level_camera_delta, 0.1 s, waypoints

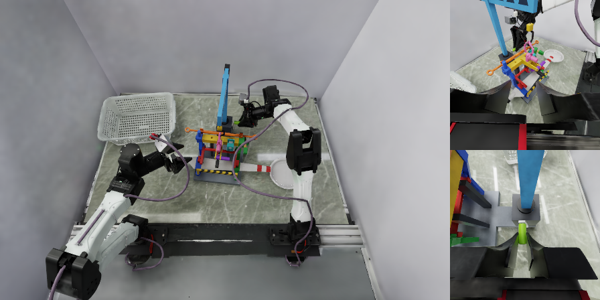R 90 839 642, -86 49 12, 13 -2 99, 17. L -133 714 406, 81 11 57, 57 -1 -82, 61. Camera 952, 2 86 50, 100 -2 0

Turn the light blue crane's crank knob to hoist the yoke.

R499525482486499504483 L501500500500501500499
